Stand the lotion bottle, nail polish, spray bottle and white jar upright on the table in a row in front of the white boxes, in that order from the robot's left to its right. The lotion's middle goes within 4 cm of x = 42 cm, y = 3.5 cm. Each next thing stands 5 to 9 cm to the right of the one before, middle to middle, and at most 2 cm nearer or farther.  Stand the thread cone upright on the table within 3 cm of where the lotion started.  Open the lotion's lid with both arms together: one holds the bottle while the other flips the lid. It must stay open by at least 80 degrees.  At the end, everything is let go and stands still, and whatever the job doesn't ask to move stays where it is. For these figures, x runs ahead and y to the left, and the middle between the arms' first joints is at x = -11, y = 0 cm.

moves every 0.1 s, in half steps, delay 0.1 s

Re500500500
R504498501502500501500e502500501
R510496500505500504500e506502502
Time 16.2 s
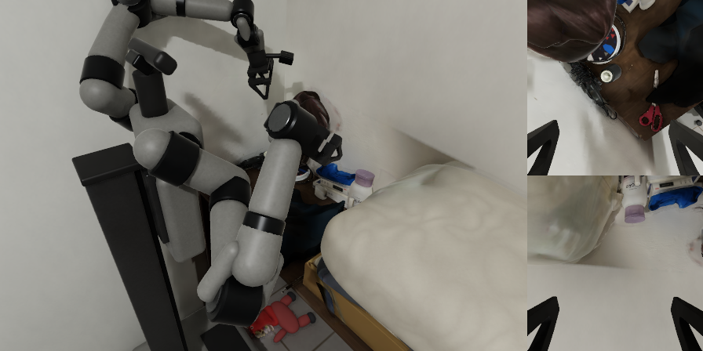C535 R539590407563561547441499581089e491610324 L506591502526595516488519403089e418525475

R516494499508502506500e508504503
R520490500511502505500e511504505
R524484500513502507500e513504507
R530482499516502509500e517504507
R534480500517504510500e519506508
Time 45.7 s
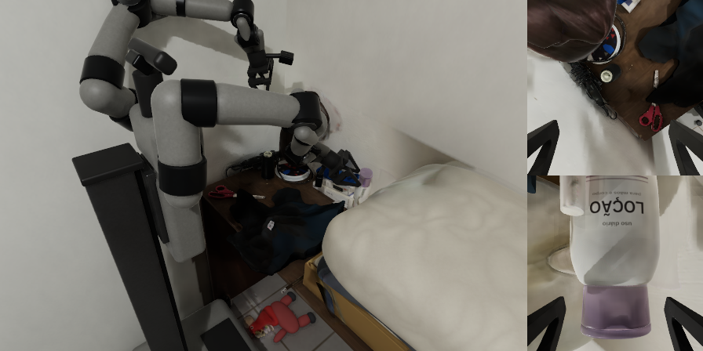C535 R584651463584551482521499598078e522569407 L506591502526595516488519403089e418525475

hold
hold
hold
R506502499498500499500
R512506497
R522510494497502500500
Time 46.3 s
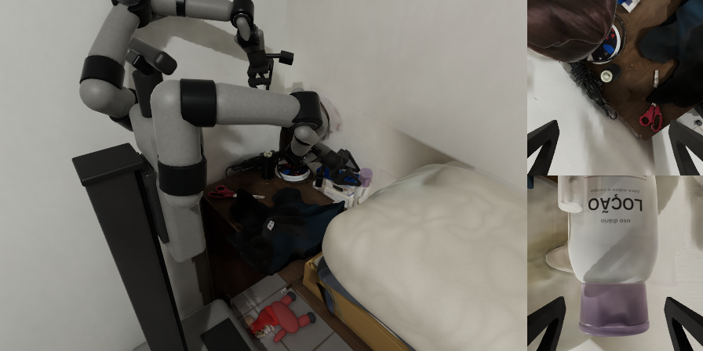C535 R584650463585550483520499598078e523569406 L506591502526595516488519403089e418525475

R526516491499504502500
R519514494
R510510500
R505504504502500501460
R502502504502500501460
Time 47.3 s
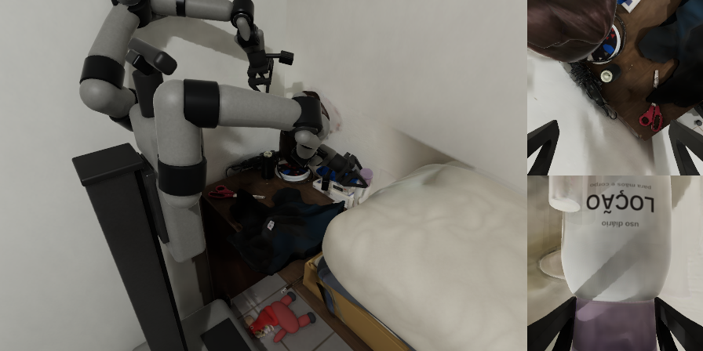C535 R589653461585550481521501598059e523571406 L506591502526595516488519403089e418525475

R499488502
R502472501
R500460503
R506444502
R509438501
R507452500
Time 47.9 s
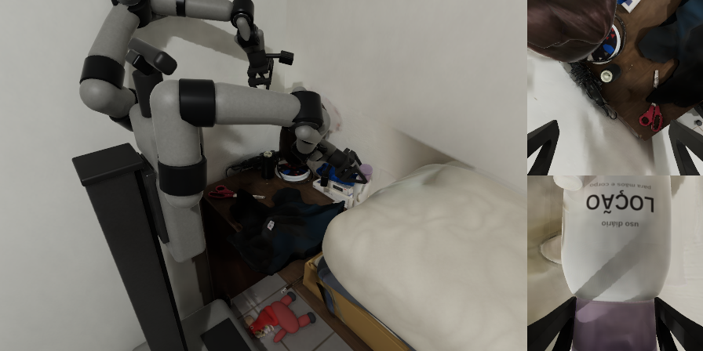C535 R588648461584551482520501598059e523567405 L506591502526595516488519403089e418525475

R506464499
R503478500
R504484498
R503486500
R503488500
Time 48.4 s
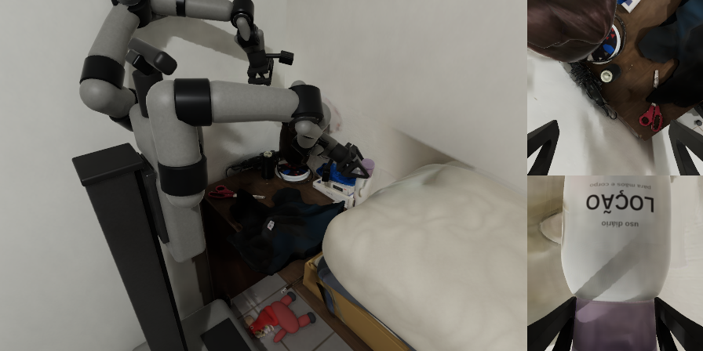C535 R588644461584551482520501598059e522564404 L506591502526595516488519403089e418525475

R503488500
R503488500
R503490500
R502494501
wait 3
R500486500 L506500492503502502484
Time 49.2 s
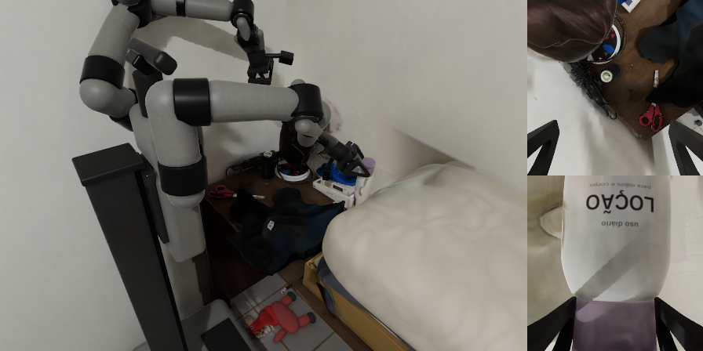C535 R589642461584550482521500598059e522563403 L506591502526595516488519403089e419525475

R500474500 L512498484505506504484
R503448502502498497490 L528496464511512508491
R506430502502496497490 L541494446516518509500
R509428504505490494490 L551492436520522510500
R514432508507484490490 L546490442522520511500
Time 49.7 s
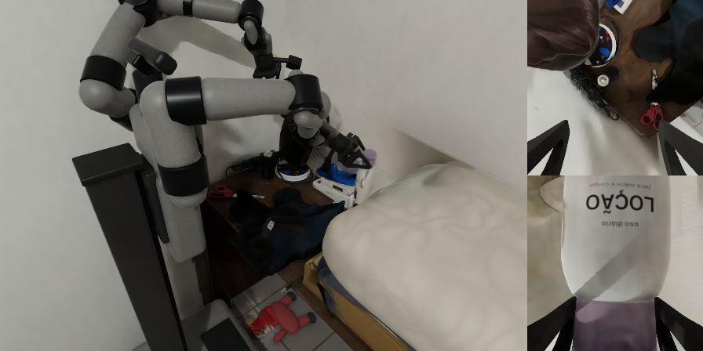C535 R589633461585550484519500598059e521557401 L512591494522596519478524406072e425524472

R511452505506484492490 L542490452519518511500
R514454508505478489490 L542492449516522509500
R519456511508470486490 L541494443513524509500
R517466507508476489490 L530496455510518507500
R514468501507476490490 L526494460504522505500
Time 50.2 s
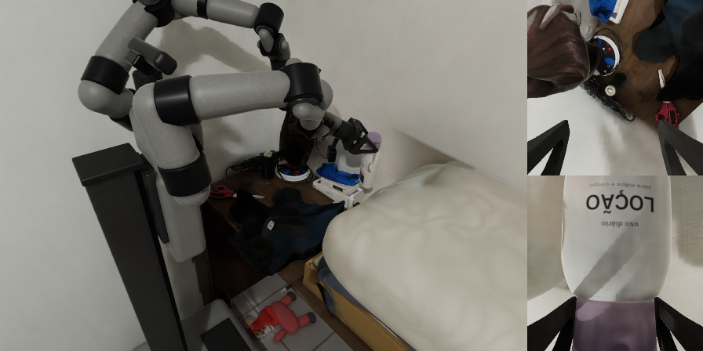C535 R591620465590544503501492600059e519550393 L522590481519594529459535416072e436522466

R511462505507468487490 L525492459498528506500e506494482
R498460499505464486490 L525490454493534503500e494494488
R488466486501464488490 L519494452492538504500
R467478474495462494490 L515494459490538503500
R455484467491462496490 L518488461489536502500
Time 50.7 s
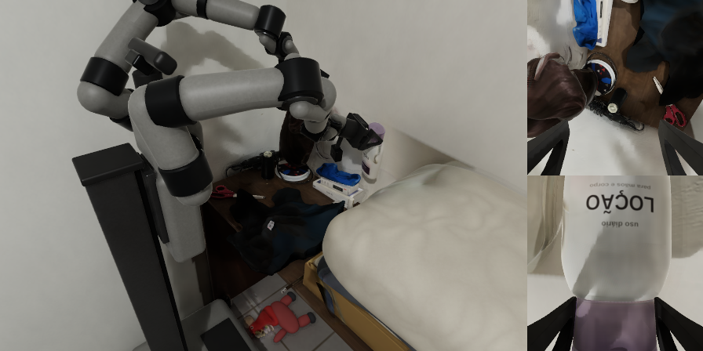C535 R589613464588537529473489596059e516545383 L528588471522595520437530429072e437522463

R447484464489462495490 L516490460489536502500
R447482464489462495490e467480422 L518492458489538502500
R445482463488460496490e466486417 L515494459488538503500
R446484461490462497490 L515494462488536503500
R446486459490464497490 L516492460488536503500
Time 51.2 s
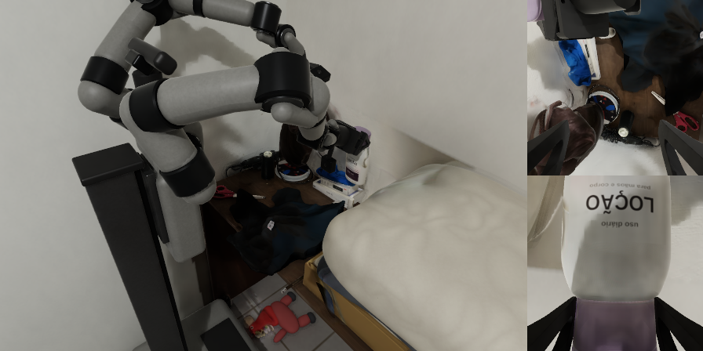C535 R575611456574540554442500581059e508539365 L532586460525597503416523450072e435522466

R445486460490464497490 L518492461489538502500
R441488462488462496490e459506424 L518490464489536502500
R442486464488462496490e460516422 L517492466489536502500
R445488460491464499490 L518492464489536502500
R443492459490464500490 L517494463489536505500
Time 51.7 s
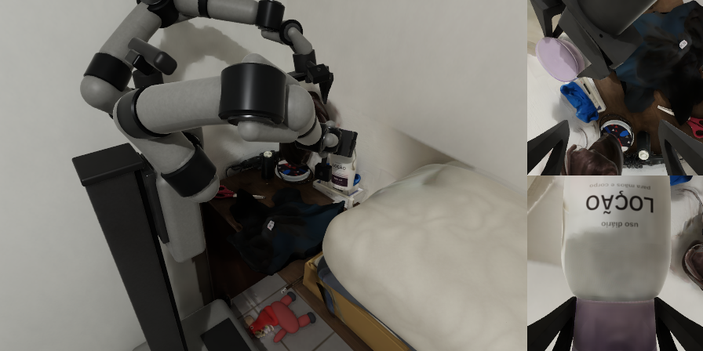C535 R560609446554546570418509557059e498539349 L536584450521597486404518479072e438524470

R439490461488462499490 L517496463489536505500
R440488464490462497490e461522445 L515500462490534503500
R465492477494476498490e480526456 L511502478493520503500
R471498479496482499490 L508516481496520502500
R465506477492480501490 L509524477496524502500
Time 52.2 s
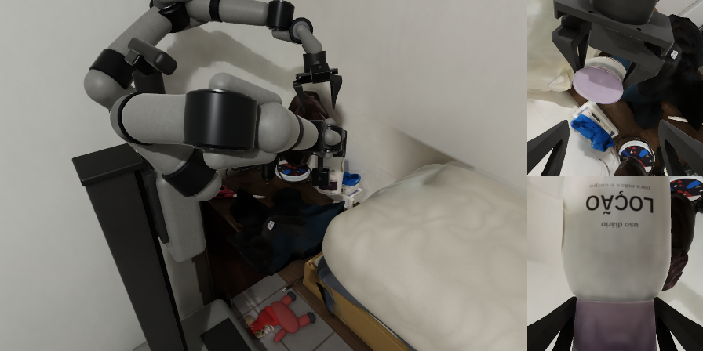C535 R548606439534552578406514532059e489542338 L540583442514596474401515503072e443528474

R470502481494484501490 L505524479496518502500
R483500490497490500490e494516481 L505522486497510500500
R487502493499492502490e501518481 L504520491500508500500
R490506493500494503490 L503522492500508500500
R491512491 L503520492500508500500
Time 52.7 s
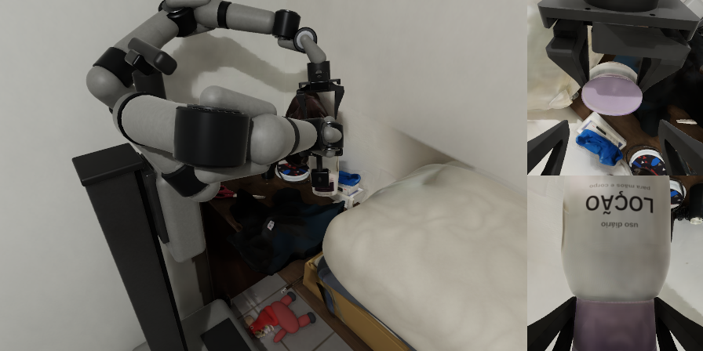C535 R543605436527554580404516521059e486544334 L540588439509595471402514514072e447531475

R490506497499496502490 L504518495498506499500
R488504499 L502514497
R492504497 L503514500500504500500
R494504498 L503516500
R496506499 L501520496500504500500
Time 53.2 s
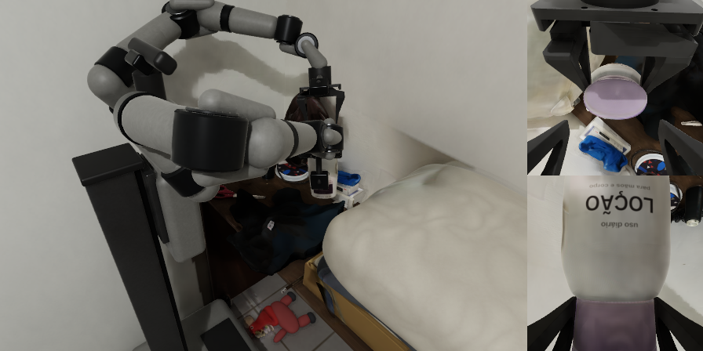C535 R543606435526554580403516521059e486545333 L541591437508595470403514518072e449532476

R496506499e506510492 L501514498
R496506499e506510492 L502510501
R497508498 L502506501
R498506496 L502506501
L502504501
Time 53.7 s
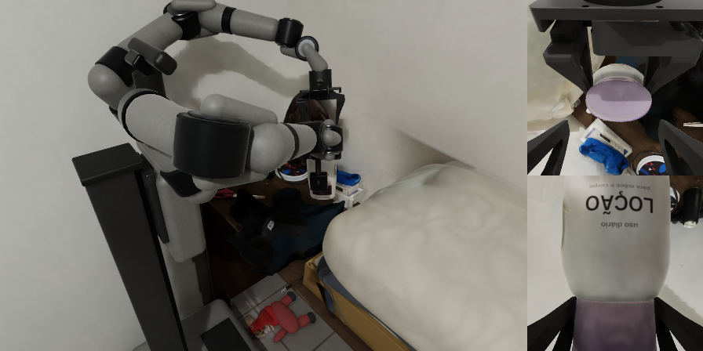C535 R542607435525555580403515520059e487546332 L541592437508595469403514519072e450533476

R502492504 L502504501
L500504503
hold
hold
hold
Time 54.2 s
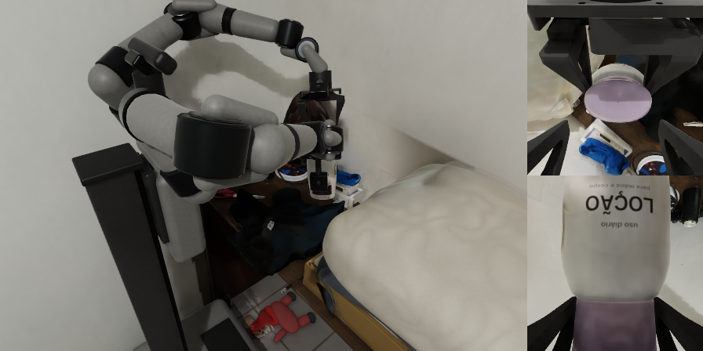C535 R542606435525555580403515520059e487546332 L541593437508595470403514519072e450533476

hold
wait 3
L500504497
L497508493502502501500
L496516492
L494520488
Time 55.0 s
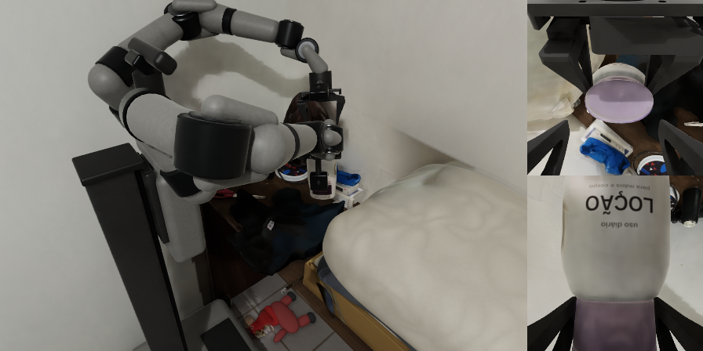C535 R542606435525555580403515520059e487546332 L541594437509595470403515519072e450533476

L494520488502502501500
L497516490
L499516492
L497518493
L498514496
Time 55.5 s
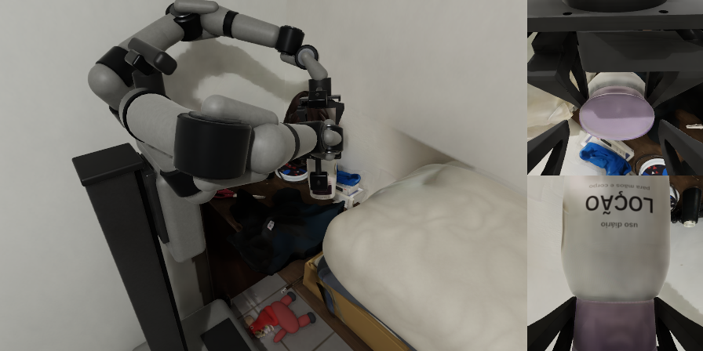C535 R542606435525555580403515520059e487546332 L541598435508595470403515521072e451533476

L500510497
L500508497
L498508499500500500495
L498506499500500500495
L498504499500500500495
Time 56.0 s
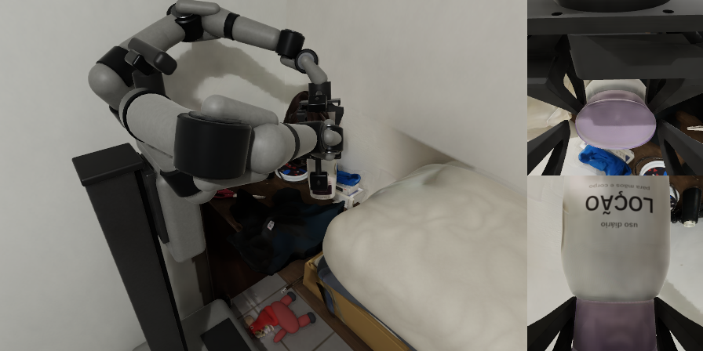C535 R542606435525555580403515520059e487546332 L541599434508595470403515521069e452534476

L498502499502500501495
L497502500502500501495
L497502500502500501495
L497500500500500500495
L499500502500498500495
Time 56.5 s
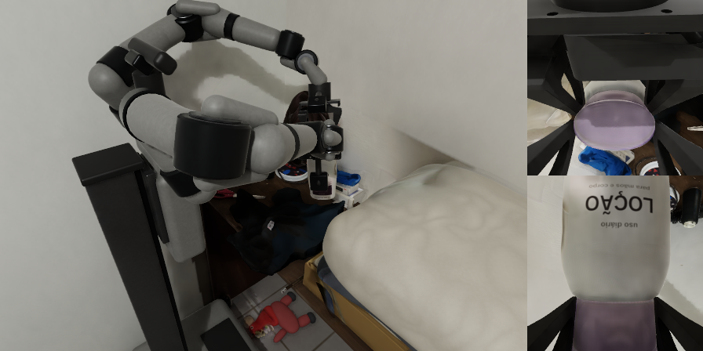C535 R542606435525555580403515520059e487546332 L541600434508595471403515521062e452534476

L500500500500500500495
L500502497500500500495
L500500500500500500495
L500500500500498500508
hold
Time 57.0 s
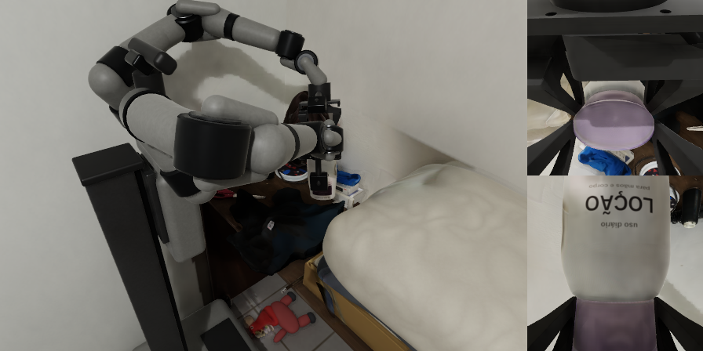C535 R542607435525555580403515520059e487546332 L541600434508595471403515521061e452534476

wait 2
L500496503499500502500
L501492506497500500500
R499500502504498498490 L501490508489502502500
R500500503508498499490 L500490507482504504500
R502504501514498498490 L500492507473504507500
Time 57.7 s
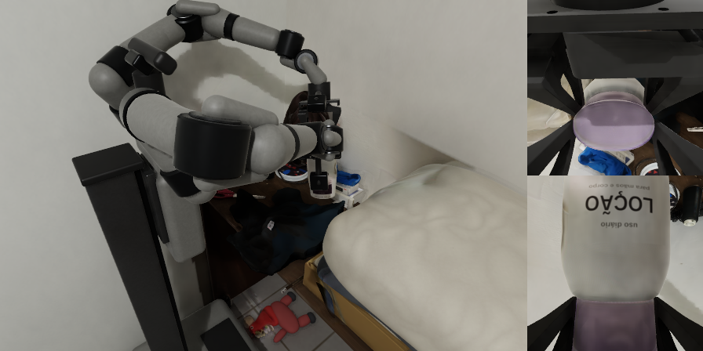C535 R542606435525554580403515519059e487546332 L541600434508595469403515521061e451534477

R503508500517498497490 L501494506467504508500
R503508500517498497490 L501494506461504509500
R502508501517498497490 L501496508461504509500
R502508501517498497490 L503496510461506509500
R502508501517498497490 L503498510461506509500
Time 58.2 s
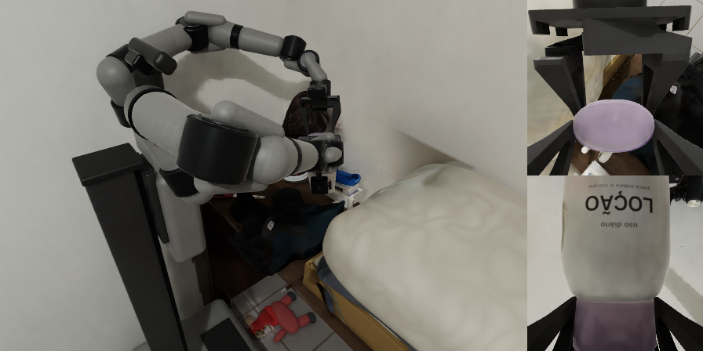C535 R542606437523540589403515519059e488548332 L540598435499581442403514522061e453544486

R502508501517498497490 L503498510463504508500
R502510501517498497490 L503500510463504508500
R502508501517498497490 L503500512463504508500
R500508503518498498490 L503502512461504509500
R500510503518498498490 L505502514464502509500
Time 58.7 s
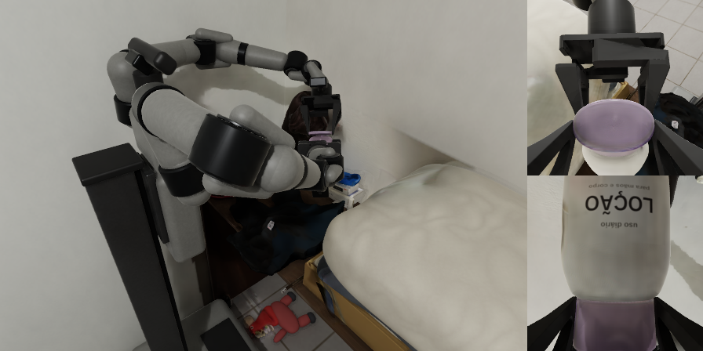C535 R542606438522524594403515519059e493549334 L540596435490557419404515522061e457556493

R500510503517498497490 L504504515464502509500
R500508503517498497490e528516505 L505504514464504509500
R500506503518498496490e530518507 L505506514461504509500
R499506502520498497490 L503506512461504509500
R499506502518498498490 L505506514463504508500
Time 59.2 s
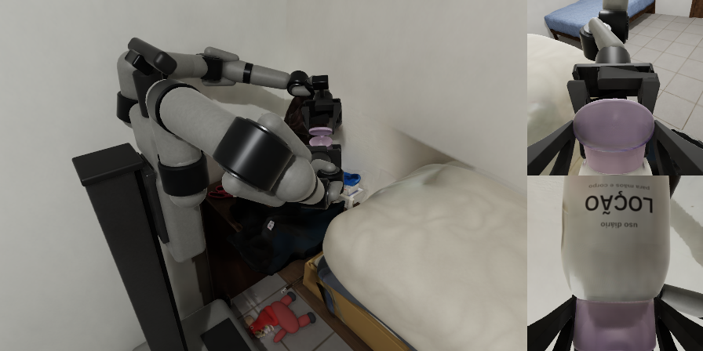C535 R543607439521508597403515520059e499552336 L540596436483528406403514522061e460570497

R499504504514498498490 L506508516470502508500
R499502504512498497490 L504508515475502507500
R500496503508498499490 L503504512486500502500
L503504512
R502494501 L503502510500498500515
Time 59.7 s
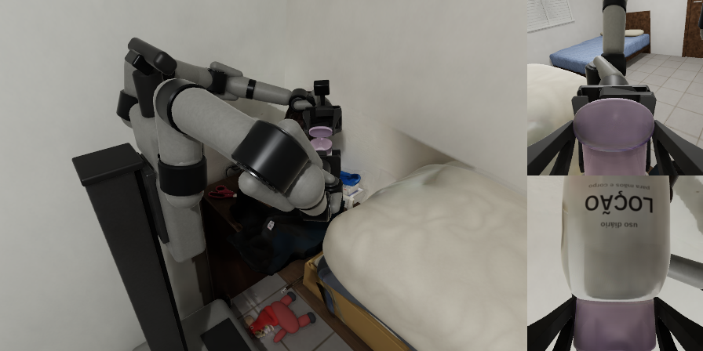C535 R543608439520499598403515520059e504555339 L541596437479507403403514522061e462579497

R502494501 L503502510500498500515
L503502510501498498510
L503500510
L501500506
hold
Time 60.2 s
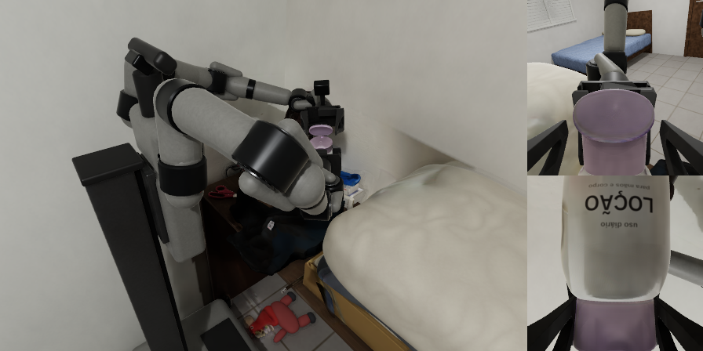C535 R543607440520498598403515520059e505555339 L541597438480507402403514521074e462580497

L499492504507500497500
L498484506512498497500
L499474509518498496500
L498472506521498495500
L499474502520498497500
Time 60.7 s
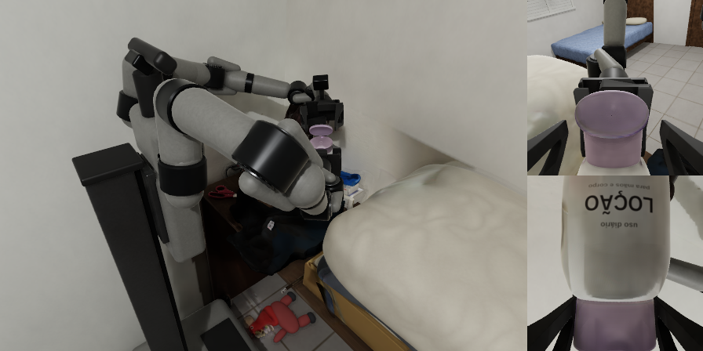C535 R543607440520498598403515520059e505555339 L541595440481514403403514521074e461576498

L499480502517496497500
L500488503514496498500
L500494500507498500500
L500494500507498500500
L500492500510498500500
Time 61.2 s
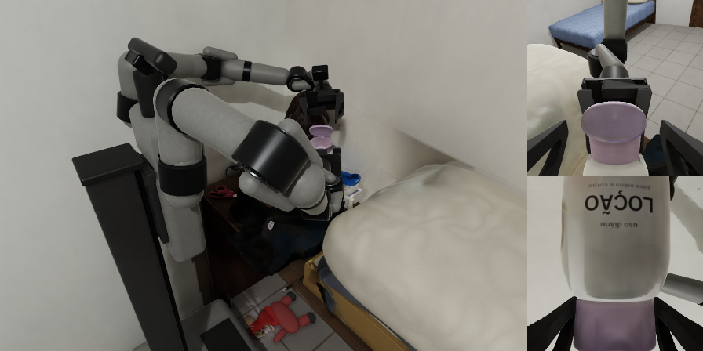C535 R543607440520498598403515520059e505555339 L541590441484527405403515521074e459568497

L500488500511498498500
L498490499508500499500
L500496497
hold
hold
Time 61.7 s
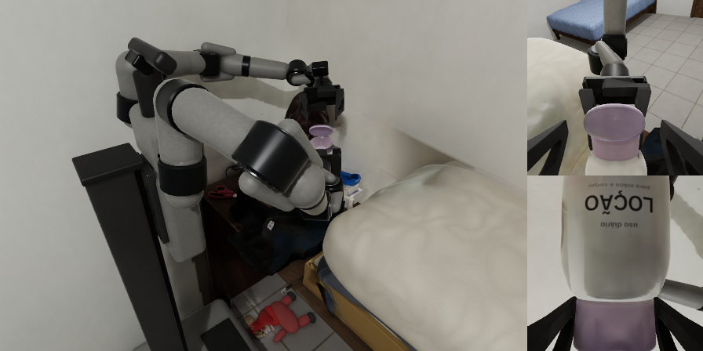C535 R543607439520498598403515520059e505555339 L541588442485532406403515521074e458565497

hold
R499506509497502500490 L506490502503496500500
R499514519493504503490 L511480505504494498500
R496526539487508508490 L526458516505486496500
R492528556483510510490 L534442525505482494500
R493516547488506506490 L531448522503484492500
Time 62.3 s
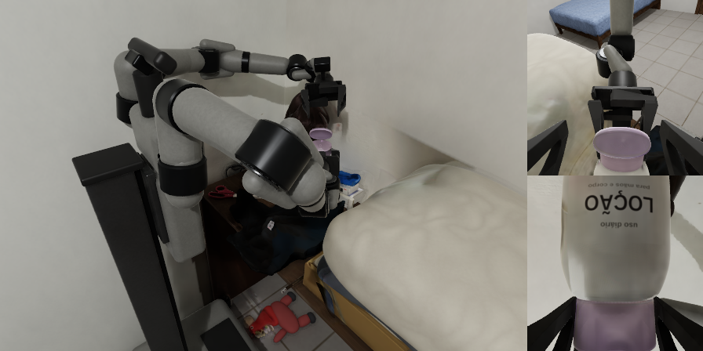C535 R543613443524507597404512523059e506555340 L543584443489535407403514517074e458562496

R496518546488508506490 L530450524505484494500
R502526556484512508490 L532446528506480495500
R494526567483510510490 L538436532507478490500
R493524571486508509490 L532436531508478489500
R500528569485510507490 L530446537507476490500
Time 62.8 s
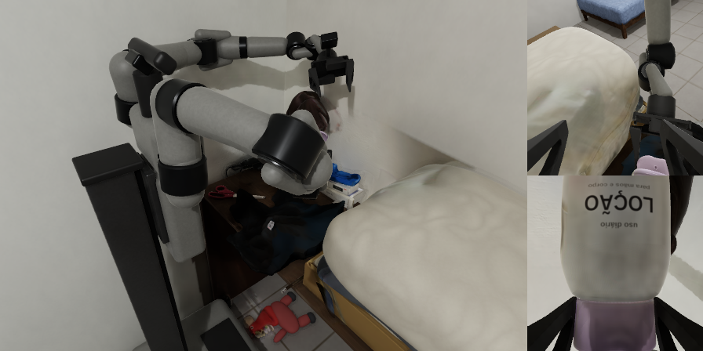C535 R543622455532524592405507531059e512556347 L551571450506540409402520503074e457555494

R500532564485510507490 L526452539507478493500
R504538562488510506490 L525450545509476491500
R513540561490510503490 L522452541508476489500
R514542562490510503490 L521452540508476489500
R506526543494506501490 L513468529505484494500
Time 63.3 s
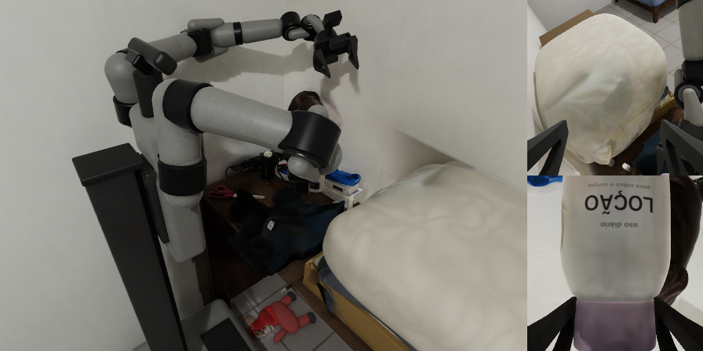C535 R544632470538536585408505539059e521560360 L557561459525545415405527486074e454549492

R507524545496506499490 L511472525504486495500
R518532550494510498490 L516472526504484495500
R520538564493510500490 L517466532507482493500
R505524548497504500490 L511472523505488494500
R503526547496504502490 L508478516504492495500
